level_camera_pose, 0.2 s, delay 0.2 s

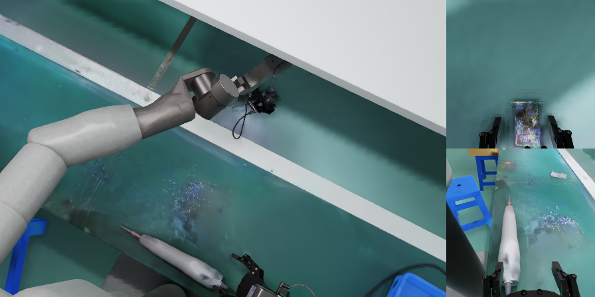R 11 924 -49, -74 50 45, 52 0 86, 69. L 107 1005 392, 50 81 30, 51 0 -86, 63. Camera 1019, 0 97 24, 100 0 0
R503731238426550545552500586069 L527751348550581530551500414063

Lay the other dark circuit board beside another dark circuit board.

R503731238426550545552500586070 L527753347550582529550500414064
